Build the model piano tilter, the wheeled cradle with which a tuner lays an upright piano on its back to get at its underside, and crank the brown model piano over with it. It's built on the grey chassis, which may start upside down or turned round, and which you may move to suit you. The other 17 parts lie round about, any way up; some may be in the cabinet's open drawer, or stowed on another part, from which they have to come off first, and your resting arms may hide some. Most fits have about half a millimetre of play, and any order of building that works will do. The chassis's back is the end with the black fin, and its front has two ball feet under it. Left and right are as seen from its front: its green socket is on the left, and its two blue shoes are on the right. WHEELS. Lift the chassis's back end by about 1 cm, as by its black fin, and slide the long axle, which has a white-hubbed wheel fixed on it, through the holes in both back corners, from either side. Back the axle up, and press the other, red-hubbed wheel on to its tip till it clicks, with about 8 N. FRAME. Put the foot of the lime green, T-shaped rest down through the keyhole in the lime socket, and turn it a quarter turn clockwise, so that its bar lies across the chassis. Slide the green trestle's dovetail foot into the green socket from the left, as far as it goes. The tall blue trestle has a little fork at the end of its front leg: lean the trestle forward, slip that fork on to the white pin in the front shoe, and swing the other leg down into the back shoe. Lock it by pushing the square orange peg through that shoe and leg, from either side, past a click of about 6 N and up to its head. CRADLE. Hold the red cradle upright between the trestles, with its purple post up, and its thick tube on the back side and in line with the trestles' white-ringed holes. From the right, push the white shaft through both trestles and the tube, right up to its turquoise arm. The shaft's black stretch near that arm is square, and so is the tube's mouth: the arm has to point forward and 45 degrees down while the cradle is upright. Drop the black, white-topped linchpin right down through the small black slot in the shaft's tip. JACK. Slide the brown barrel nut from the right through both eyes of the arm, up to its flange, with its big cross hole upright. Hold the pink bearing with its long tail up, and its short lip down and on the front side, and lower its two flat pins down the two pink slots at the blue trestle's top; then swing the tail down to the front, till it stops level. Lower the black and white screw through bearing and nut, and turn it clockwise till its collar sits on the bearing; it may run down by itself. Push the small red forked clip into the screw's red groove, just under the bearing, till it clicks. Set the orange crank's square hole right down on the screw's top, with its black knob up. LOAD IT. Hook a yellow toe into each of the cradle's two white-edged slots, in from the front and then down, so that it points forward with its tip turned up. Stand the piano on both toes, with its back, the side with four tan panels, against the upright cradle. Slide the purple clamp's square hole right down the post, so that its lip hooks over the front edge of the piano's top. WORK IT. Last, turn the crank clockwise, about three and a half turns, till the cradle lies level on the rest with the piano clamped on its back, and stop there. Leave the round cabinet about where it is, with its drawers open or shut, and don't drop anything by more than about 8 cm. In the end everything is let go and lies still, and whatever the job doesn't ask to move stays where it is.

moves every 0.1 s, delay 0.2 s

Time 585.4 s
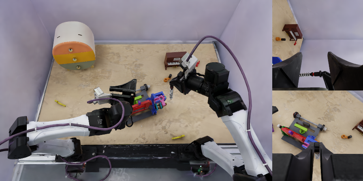C561 R534664352432538562567499574011 L495665355507511599506401511052

R489480501509498509491
R492476501510498508491
R493474501510498507491
R493474501511498506491
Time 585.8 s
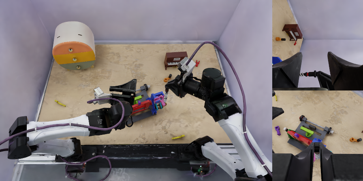C561 R531667351428534561566505575011 L495665355507511599506401511052

R494475501510498506491
R494475501510498506491
R494476501510498505491
R495477502509499505491
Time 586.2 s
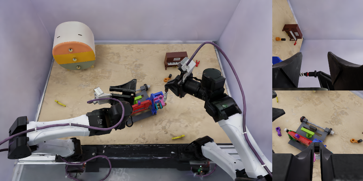C561 R531666351428533561566506575011 L495665355507511599506401511052

R496481502508499504490
R498486503506500503490
R500496501
R500503500
